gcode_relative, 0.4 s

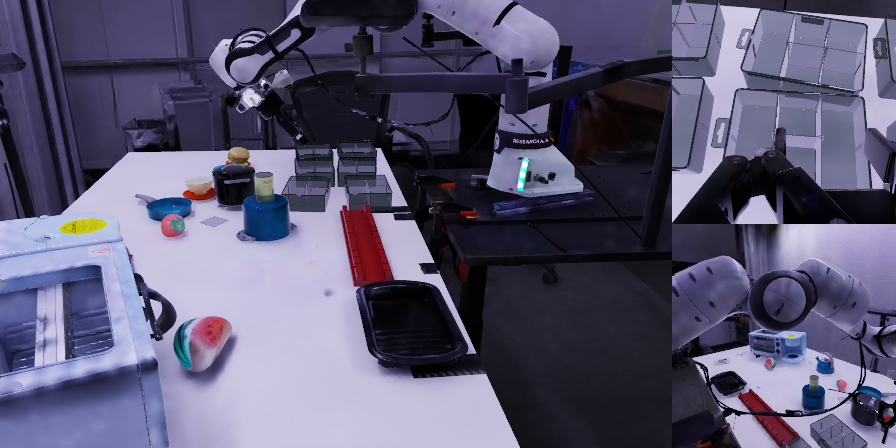R 521 -312 134, -67 -7 -74, -11 99 1, 62. Camera 500 1313 534, -4 -92 -38, -100 5 0

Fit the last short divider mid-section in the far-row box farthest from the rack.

G91 G1 X70.9 Y89.6 Z-0.1 A2.5 B-13.6 C13.6 S61.8
